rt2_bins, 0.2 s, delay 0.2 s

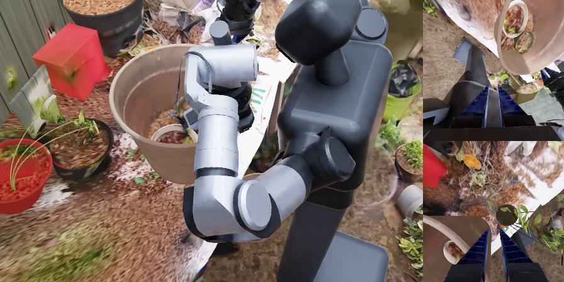R 362 -246 270, 30 -7 -95, -71 -68 -17, 26. L 181 119 418, 1 -34 -94, 70 -67 25, 23. Camera -43 785 1269, 24 -55 -80, -92 -40 -1

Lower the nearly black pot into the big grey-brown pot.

0 127 127 122 131 132 98 189 128 128 128 128 128 128 200
